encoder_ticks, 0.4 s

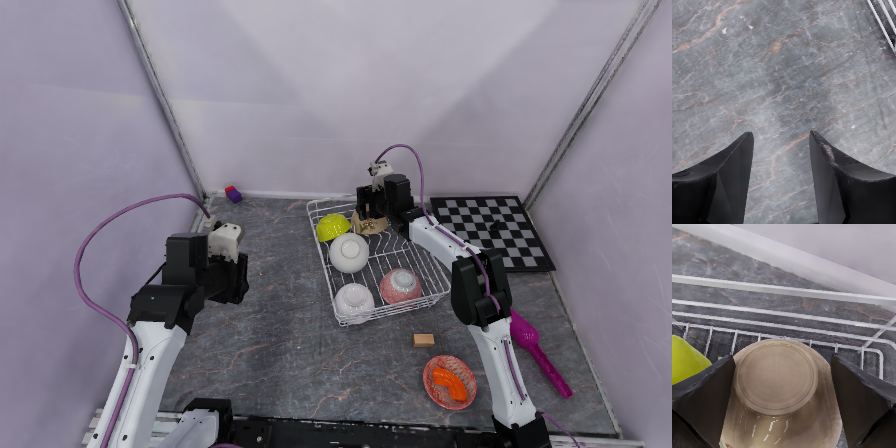R joints 24 142 121 -4 -2 2, 621 -15 121, 80 41 -43, 43 -90 -6, 72. L joints 1 55 60 -49 9 8, 258 285 234, 71 -16 -68, -21 -98 1, 41. Camera -120 47 885, 65 3 -76, 5 -100 0
2323,3667,3421,2006,2022,2068,72,2054,2668,2731,1489,2152,2143,41

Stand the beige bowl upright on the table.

2328,3663,3407,2012,2025,2070,70,2054,2668,2731,1489,2152,2143,40
